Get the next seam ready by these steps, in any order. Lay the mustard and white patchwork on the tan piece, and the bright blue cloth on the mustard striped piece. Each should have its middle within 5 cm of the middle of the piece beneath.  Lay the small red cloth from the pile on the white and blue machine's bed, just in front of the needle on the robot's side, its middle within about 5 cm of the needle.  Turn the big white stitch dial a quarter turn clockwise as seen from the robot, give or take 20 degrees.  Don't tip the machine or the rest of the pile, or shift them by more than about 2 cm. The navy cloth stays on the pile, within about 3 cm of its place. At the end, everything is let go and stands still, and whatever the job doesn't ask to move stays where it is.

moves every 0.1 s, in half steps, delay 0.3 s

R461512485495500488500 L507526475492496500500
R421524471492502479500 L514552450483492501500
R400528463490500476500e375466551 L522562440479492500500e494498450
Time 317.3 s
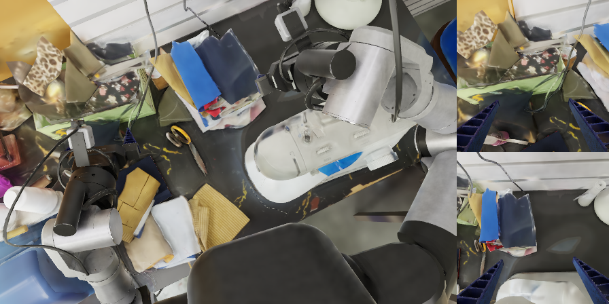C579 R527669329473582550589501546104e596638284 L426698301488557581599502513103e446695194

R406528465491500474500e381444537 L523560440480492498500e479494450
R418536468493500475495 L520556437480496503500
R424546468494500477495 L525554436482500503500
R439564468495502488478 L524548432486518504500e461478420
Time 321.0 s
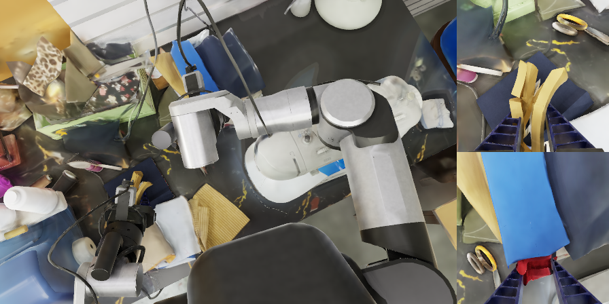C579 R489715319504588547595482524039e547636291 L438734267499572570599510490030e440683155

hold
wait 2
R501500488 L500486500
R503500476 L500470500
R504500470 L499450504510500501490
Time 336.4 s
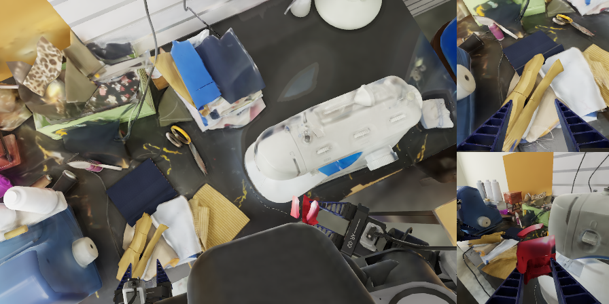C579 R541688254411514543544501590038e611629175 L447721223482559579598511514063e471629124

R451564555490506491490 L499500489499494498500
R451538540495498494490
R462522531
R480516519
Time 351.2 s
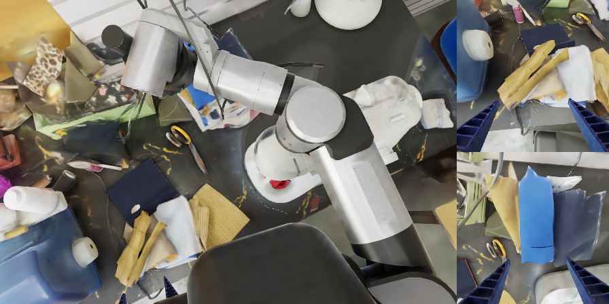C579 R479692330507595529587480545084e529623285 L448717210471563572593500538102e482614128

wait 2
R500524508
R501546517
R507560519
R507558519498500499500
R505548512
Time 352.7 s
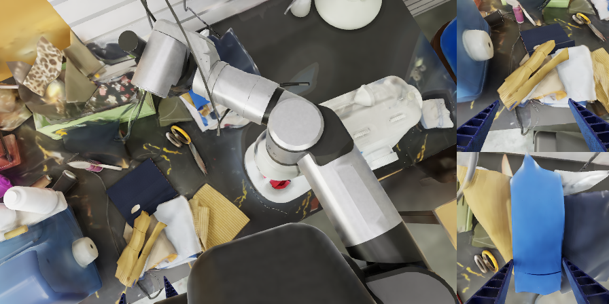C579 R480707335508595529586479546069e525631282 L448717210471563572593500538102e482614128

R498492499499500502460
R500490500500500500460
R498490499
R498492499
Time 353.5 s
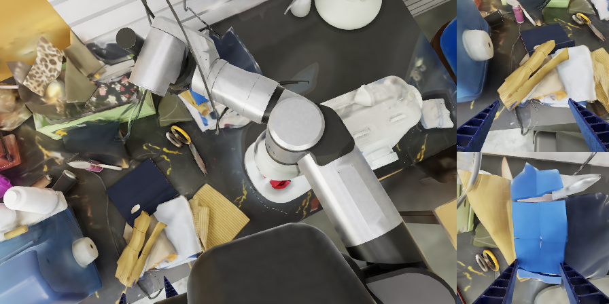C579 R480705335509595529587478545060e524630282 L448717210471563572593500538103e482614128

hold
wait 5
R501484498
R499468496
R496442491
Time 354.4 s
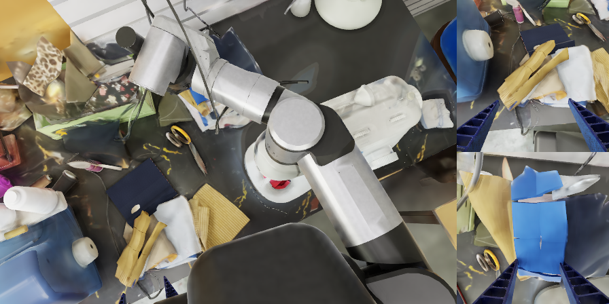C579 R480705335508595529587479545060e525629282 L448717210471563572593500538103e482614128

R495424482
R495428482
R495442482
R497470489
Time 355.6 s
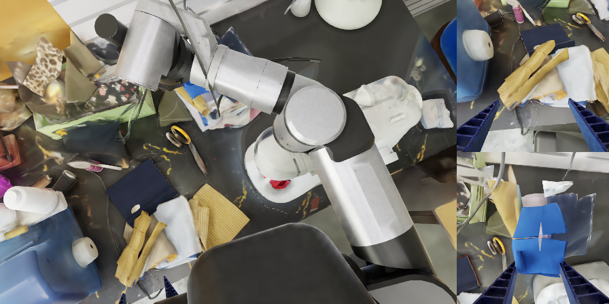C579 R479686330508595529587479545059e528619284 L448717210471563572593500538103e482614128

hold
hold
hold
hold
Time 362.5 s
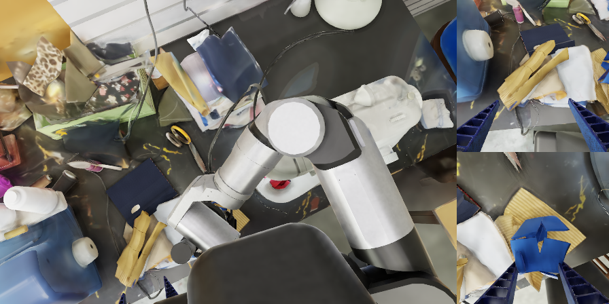C579 R489729246500600508600500500056e527621283 L448717210471563572593500538103e482614128

R500516500500500500527
R500506500500500500527e506516502
R498502499500500500520e505514504
hold
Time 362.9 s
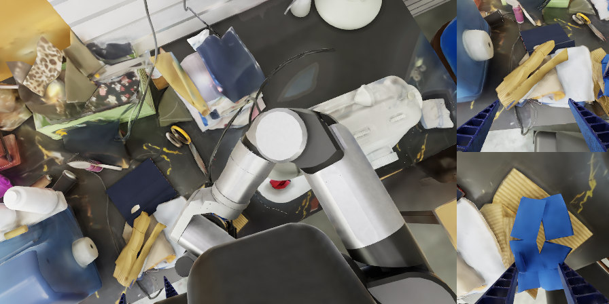C579 R489735241501600509600499500059e524629282 L448717210471563572593500538103e482614128

hold
hold
hold
hold
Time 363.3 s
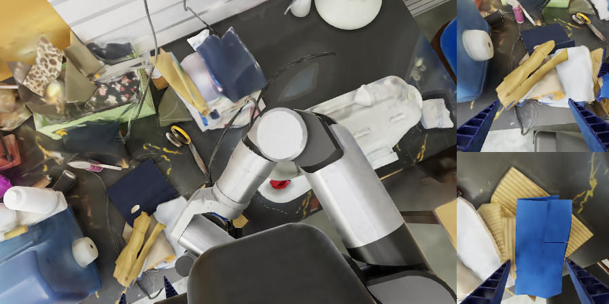C579 R489736241501600509600499501081e525630282 L448717210471563572593500538103e482614128

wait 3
R500482500
R500482500
R499490502
hold
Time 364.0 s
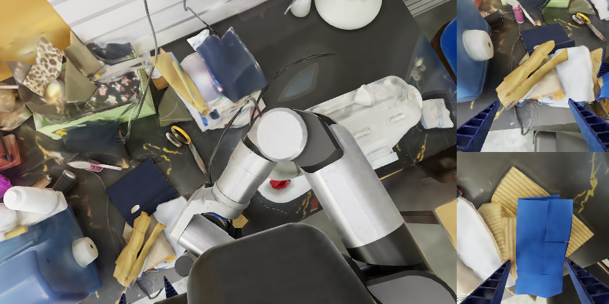C579 R489735241501600508600499500081e525630282 L448717210471563572593500538103e482614128

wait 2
R501482511498500501500
R499464518493500502500
R497442526491502502500
R498428529491502502500
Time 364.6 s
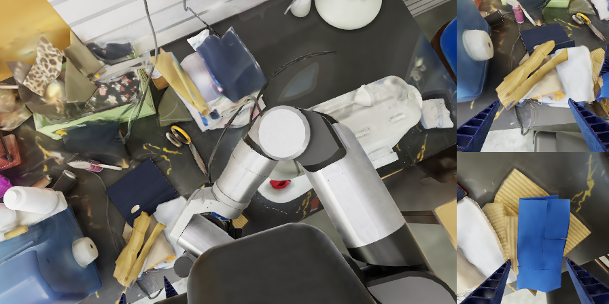C579 R489733241501600508600499501081e526628283 L448717210471563572593500538103e482614128

R495430532493500502500
R496438528
R497464518
R498488506
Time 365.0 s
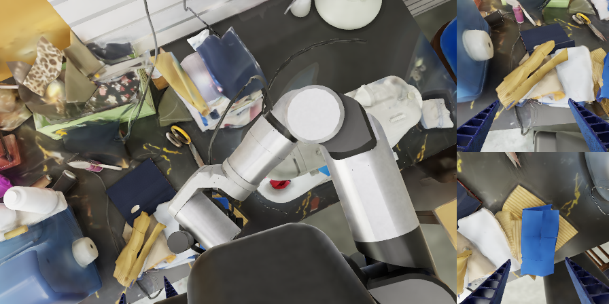C579 R489723246500600502600500500081e533622287 L448717210471563572593500538103e482614128

R502500499
hold
hold
hold
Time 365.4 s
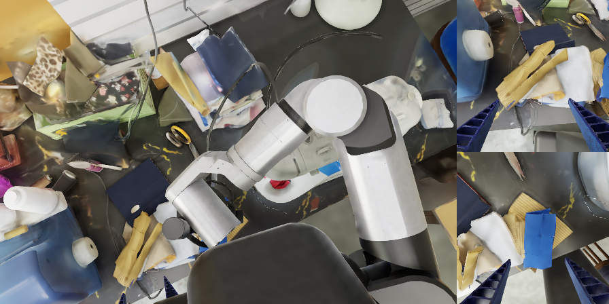C579 R489715250500600501600500501081e537617288 L448717210471563572593500538103e482614128

hold
hold
hold
hold
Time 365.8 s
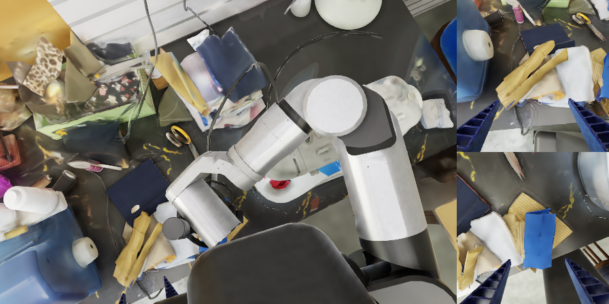C579 R489715250500600501600500501081e537617288 L448717210471563572593500538103e482614128

hold
hold
hold
hold
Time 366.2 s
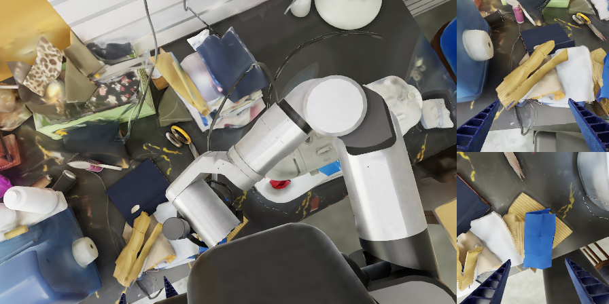C579 R489715250500600501600500500081e538617288 L448717210471563572593500538103e482614128

hold
hold
hold
hold
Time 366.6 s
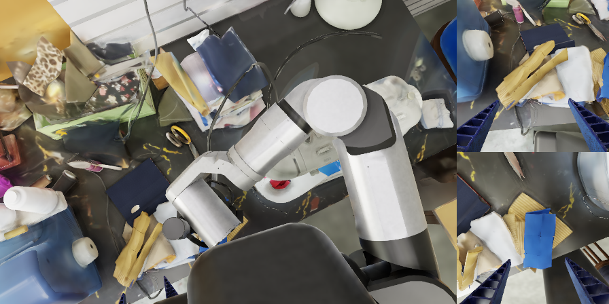C579 R489715250500600501600500500081e538617288 L448717210471563572593500538103e482614128

done
